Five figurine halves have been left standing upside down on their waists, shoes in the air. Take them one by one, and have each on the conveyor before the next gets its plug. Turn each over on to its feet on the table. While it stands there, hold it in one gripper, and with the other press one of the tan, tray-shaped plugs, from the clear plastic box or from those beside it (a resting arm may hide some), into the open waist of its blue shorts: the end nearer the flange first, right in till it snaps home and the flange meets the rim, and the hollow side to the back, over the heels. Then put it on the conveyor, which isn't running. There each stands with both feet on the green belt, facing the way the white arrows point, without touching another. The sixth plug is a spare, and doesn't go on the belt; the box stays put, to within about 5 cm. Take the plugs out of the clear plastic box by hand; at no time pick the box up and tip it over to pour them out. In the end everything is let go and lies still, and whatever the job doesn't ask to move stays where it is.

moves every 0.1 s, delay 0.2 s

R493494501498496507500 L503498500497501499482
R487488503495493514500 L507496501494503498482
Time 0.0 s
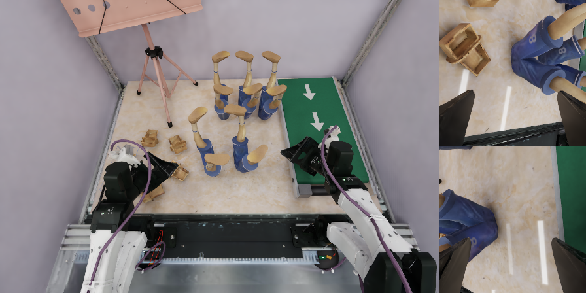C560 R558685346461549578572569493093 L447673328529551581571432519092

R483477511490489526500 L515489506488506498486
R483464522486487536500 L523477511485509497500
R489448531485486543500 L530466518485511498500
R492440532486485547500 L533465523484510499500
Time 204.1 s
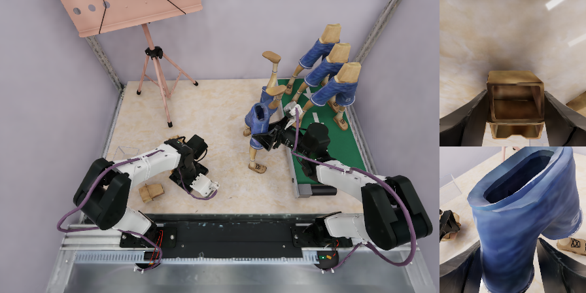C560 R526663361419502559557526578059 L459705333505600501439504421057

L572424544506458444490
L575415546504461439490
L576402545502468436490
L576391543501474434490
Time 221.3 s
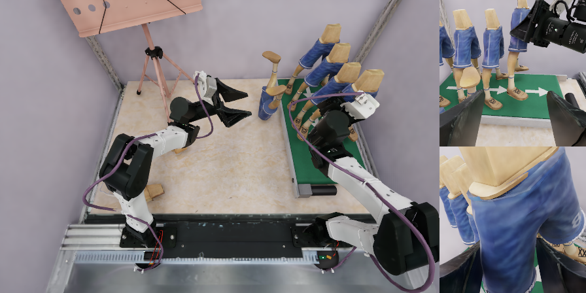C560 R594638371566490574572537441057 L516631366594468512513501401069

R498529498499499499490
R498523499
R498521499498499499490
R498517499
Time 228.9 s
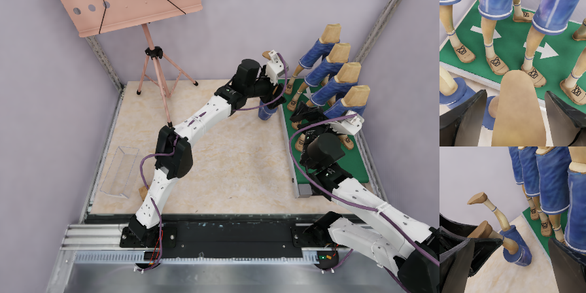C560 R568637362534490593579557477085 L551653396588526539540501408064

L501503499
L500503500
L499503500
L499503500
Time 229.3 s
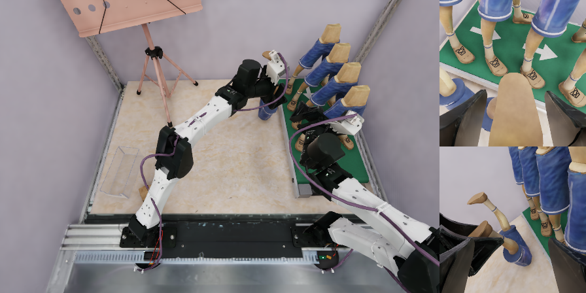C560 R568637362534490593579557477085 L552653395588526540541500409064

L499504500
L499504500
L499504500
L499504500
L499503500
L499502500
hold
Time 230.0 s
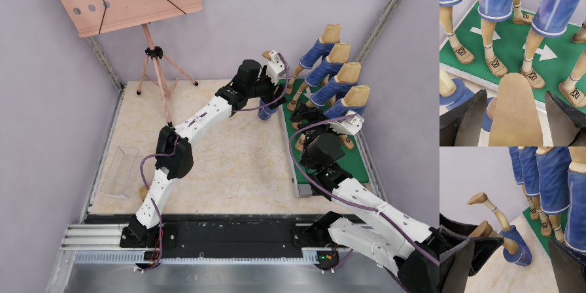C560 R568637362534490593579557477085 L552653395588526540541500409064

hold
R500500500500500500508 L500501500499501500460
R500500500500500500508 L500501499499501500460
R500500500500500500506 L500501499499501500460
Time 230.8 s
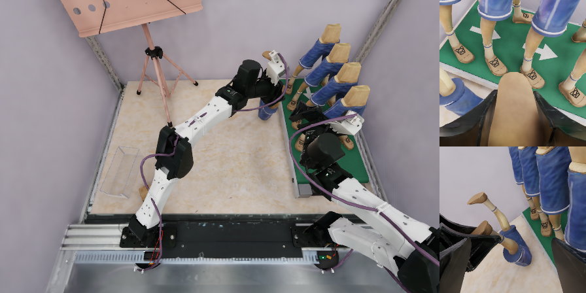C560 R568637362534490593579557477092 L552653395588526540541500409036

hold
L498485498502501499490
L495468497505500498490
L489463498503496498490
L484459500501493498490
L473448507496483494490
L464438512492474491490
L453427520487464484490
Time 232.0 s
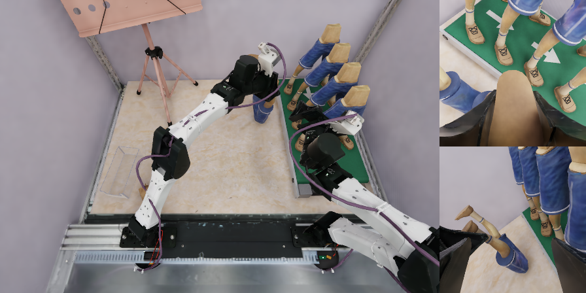C560 R568637362534490593579557477092 L543649399576532557564479426036

R489494516504499510500 L446405538493450447490
R470500537502495516500 L447403538501452443490
R453509555499490520500 L445397539508451440490
R439518564494480527500 L444398535516452439490
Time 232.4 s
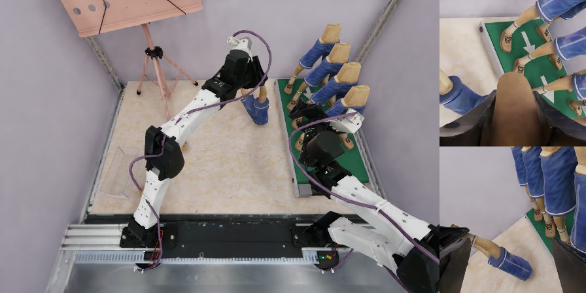C560 R566635365534490593577560478092 L531645410551532580579446471036

R432522563490472533500 L440399531521453440490
R438512544486467542500 L441404521525457441490
R445501529483464548500 L442408511528461442490
R451496511477464553500 L444414497528468445490
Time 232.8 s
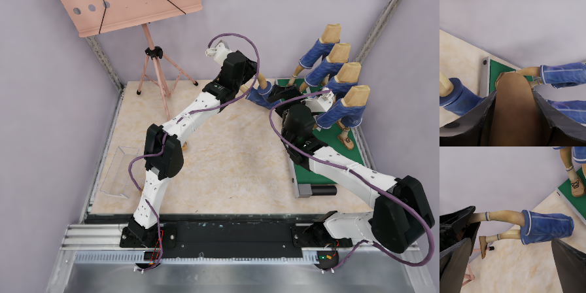C560 R548641385518502598566574486092 L521642421522521595560420504035

R454496500472463555500 L446416485527473447490
R461496496469467551500 L446411470526480452490
R467494495469471548500 L446401460526484455490
R479494497475480536500 L442391450526487459490
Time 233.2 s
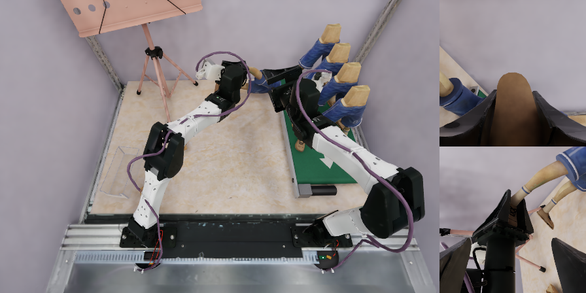C560 R535635392481516597529595490092 L511648424497512599532406512035

R488493498481487527500 L441386443526488461490
R495497498488493516500 L440389437525490464490
R499499498492497510500 L441399435524491467490
R502501500495499505500 L446414439521492471490
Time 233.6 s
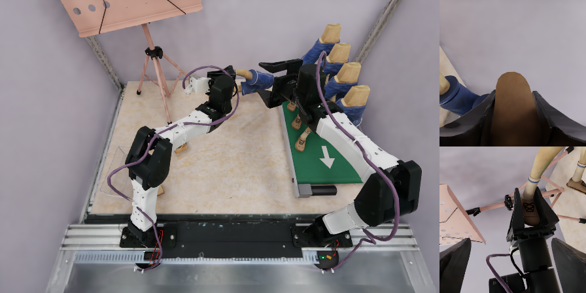C560 R529632392457524587501596474092 L500645415489511599515402512035

R503502501497500504500 L452427444519493475490
R504501502498501503500 L463438457517494478490
R505501503498502502500 L470447466516495481490
R505501503 L479448477516495483490
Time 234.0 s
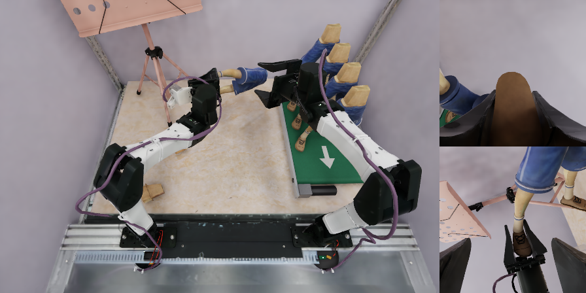C560 R527631391452526584496595468092 L486634398485507599501400507035

R504501502 L483449483516496484490
R502501501 L486446486516496484490
L486443487517496483490
L486443487517496483490
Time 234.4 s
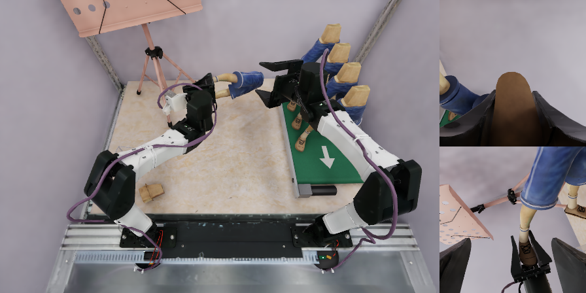C560 R528631392452526584494594467092 L483635394483507598500400507035

L486443487517496483490
L487445487516497484490
L489452489514498486490
L493465493511499489490
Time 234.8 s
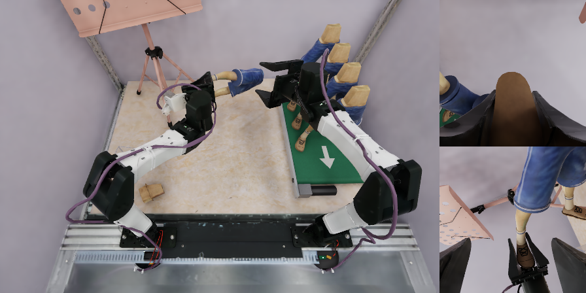C560 R528631392452527584494594467092 L482632393482504598496400504035

L498481498507500494490
L503496502503501498490
L505503504
L505506504
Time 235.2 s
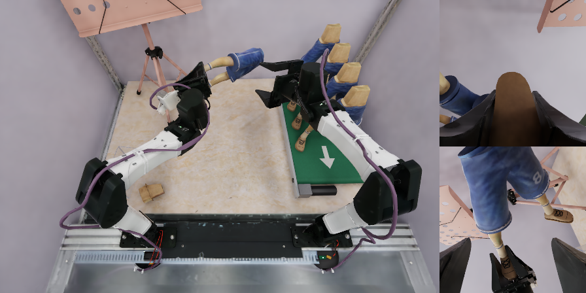C560 R528632392452527584494594466092 L478620390479495598484402492035

L505507504498501502490
L505507504498501502490
L505507504498501502490
L504505503
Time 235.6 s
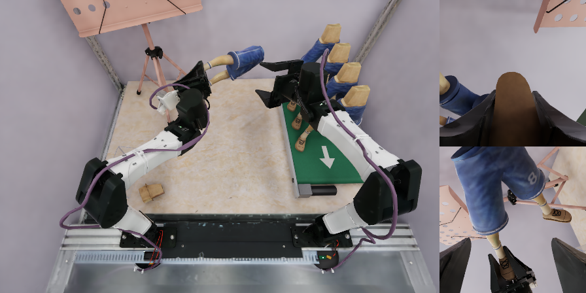C560 R528632392452527584494594466092 L478619390479494598483402491035

L503502501
L502498500
L501498500
L501498500
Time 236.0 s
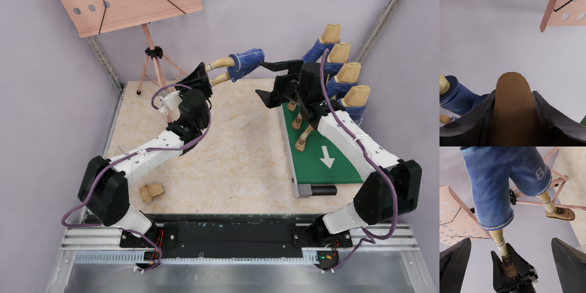C560 R528632392452527584494594466092 L479622391479496598485401492035

L500498500
L500497500
L500498500
L500498499
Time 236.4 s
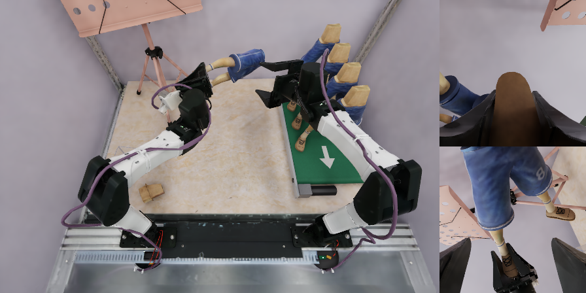C560 R528632392452527584494594467092 L480622391480496598485401493035

hold
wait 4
R499504503498499498500
R497508505495498495500
R492501517496497494500
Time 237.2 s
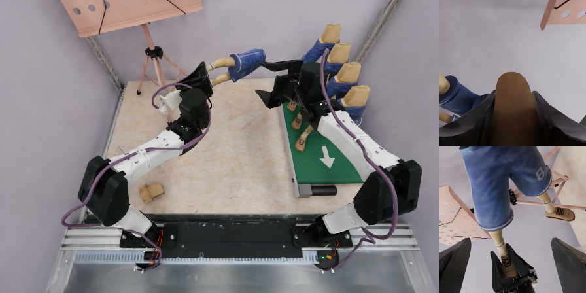C560 R528632392452527584494594467092 L480621391480496598485401493035

R488496526497496492500
R486495532499496493500
R485497532501497494500
R485508527500498495500
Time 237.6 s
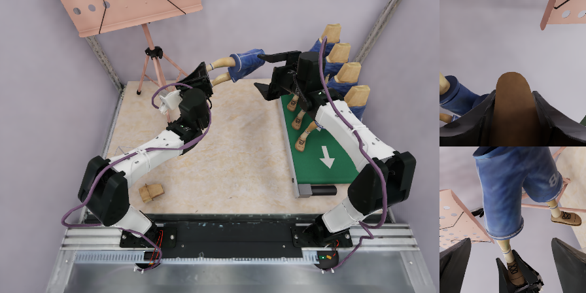C560 R526627399453529583497594466092 L480621391480496598485401493035

R484517525498498496500
R483520522498498497500
R482519521498498497500
R485515516499498498500
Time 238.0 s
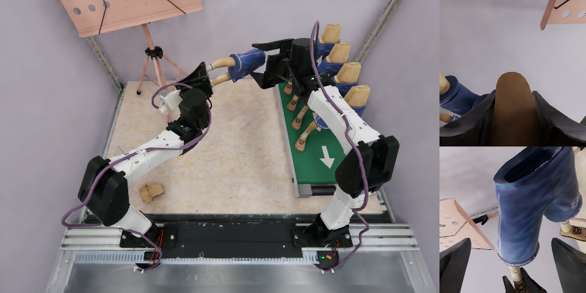C560 R523627408452529583499594467092 L480621391480496598485401493035

R487510512
R492507505
R494504502
R495504500
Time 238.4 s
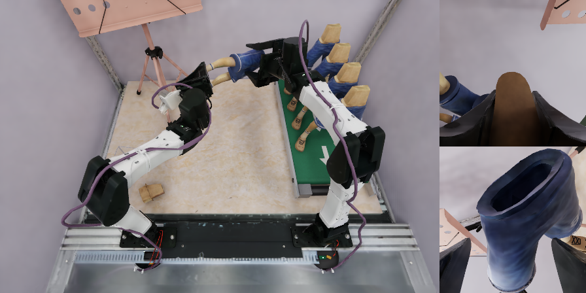C560 R520631414452531582500594465092 L480621391480496598485401493035

R495504500
R495504500
R495505500
R495504500
R497504500
R499502500
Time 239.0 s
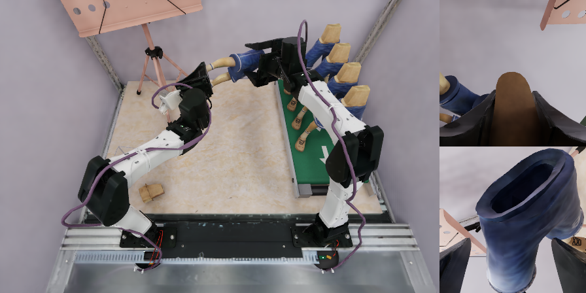C560 R519631414452531582501594465092 L480621391480496598485401493035

hold
hold
hold
R500499500500500500460
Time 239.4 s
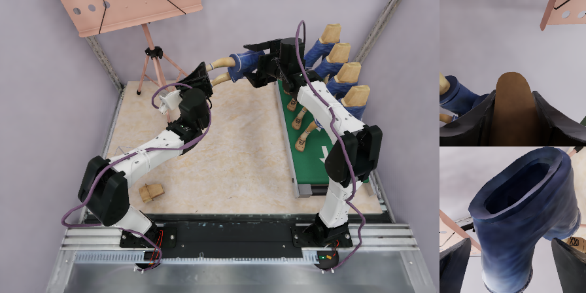C560 R518632414451531582502594465092 L480621391480496598485401493035

R501499500500500500460
R500499500500500500460
R500499500500500500460
R501499500500500500460
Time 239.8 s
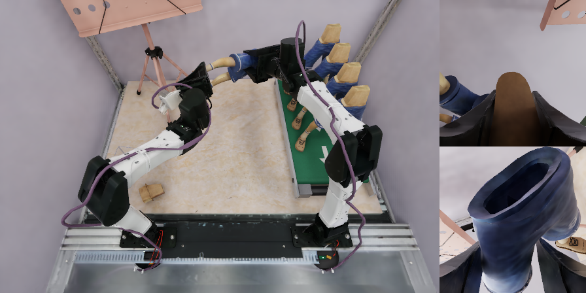C560 R518632414451531582502594465059 L480621391480496598485401493035

R500499500500500500460
hold
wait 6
R501487498503500502490 L501505502499500501540
R501474496506500504490 L502510503498500502540
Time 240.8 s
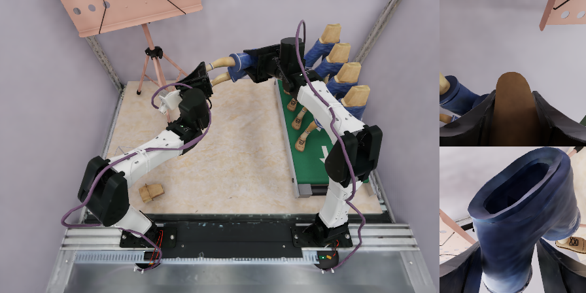C560 R518631414451531582502594465059 L480621391480496598485401493035

R501474496505500504490 L502510503498500502539
R500471497507500505490 L504520505494500506505
R500471497507500504490 L501523501493500507500
R500473497507500504490 L497525496492500507500
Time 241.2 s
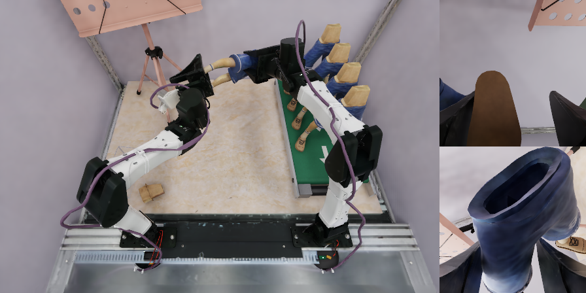C560 R518632414452533581503593464059 L479617390479492598480403488075

R500473497507500504490 L488532483491499507500
R501474497506500504490 L479540472488498508500
R504476499506501504490 L468557474482494508500
R503476499506501503490 L463573483475490509500
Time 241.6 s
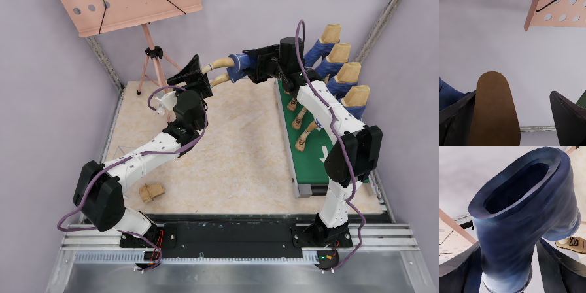C560 R517631413450532581503593464059 L478616388480491598479403487076

R505478500506502502490 L461591501465488519500
R507480501506502502490 L461605512456487529500
R505480499506501502490 L466618517446494543500
R502481497505499502490 L474622513440501552500
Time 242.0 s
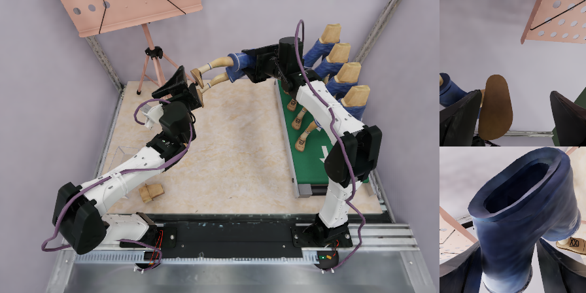C560 R517631413451531581501594465059 L466619379475499597475404492076

R499484496504499502490 L480619504435512555500
R497491496502498501490 L483621494431521556500
R494499497503495498490 L482621484427528552500
R491504497505491495490 L480619475426533547500
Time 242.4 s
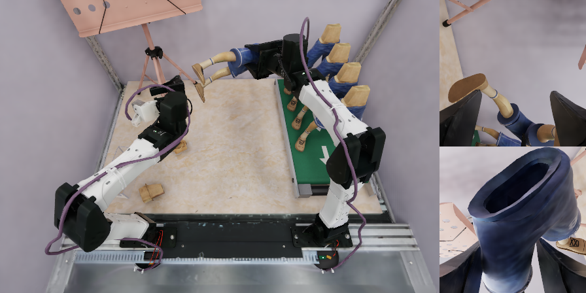C560 R518625413452526584499595470059 L458635384468523592505404526076

R489508496509486490490 L479616466424537541500
R488511495513482486490 L478614458424540535500
R490517497517479482490 L477611452423543528500
R491523499520477480490 L477607446422544521500
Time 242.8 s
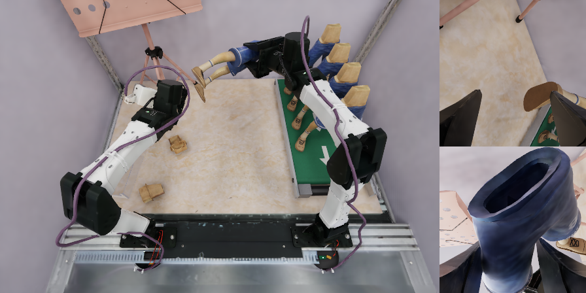C560 R517623412447522582505597477059 L453652385475556579544434560076

R491530501521476479490 L477600451428542514500
R490536503522476478490 L478592455433539508500
R489542504521476479490 L481576460446530505500
R489544503521476480490 L484561465457522503500
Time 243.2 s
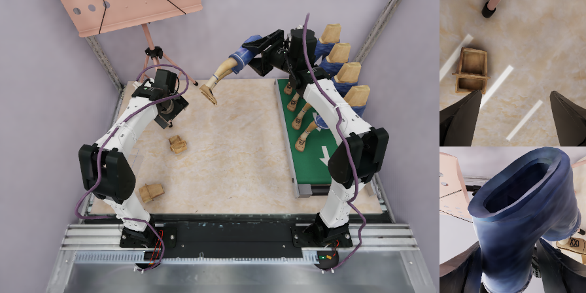C560 R517620410437514576521598499059 L449670384483583553571473565076

R490542502522477482490 L488543463468515502500
R491539502523477484490 L491530464474511502500
R493537502523478485490 L491525465477508503500
R494538502522480486490 L491525466478506503500
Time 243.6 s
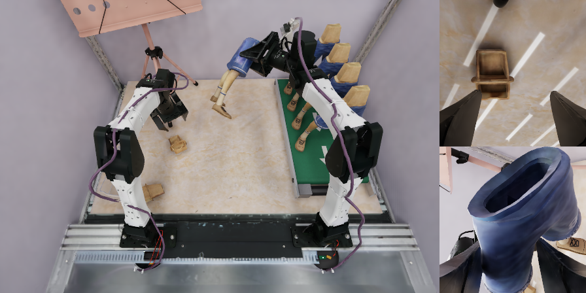C560 R515625410423509563535588531059 L445684385491595530584491554076

R495540503521482487490 L490527467479505504500
R495540503520484487490 L490529467479504504500
R495541504520485487490 L490526468480503504500
R496542505520486487490 L492521471483502503500
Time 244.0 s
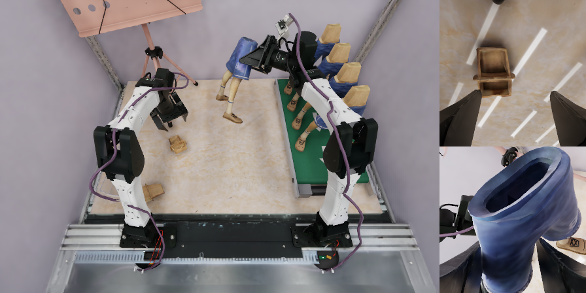C560 R514627409414503550537572559059 L445684384492596528586493551076

R496544506523486487490 L494511475487501502500
R497547506526486487490 L497504480491500501500
R497553508525486487490 L498501485494500501500
R497559509523487488490 L499501490496499501500
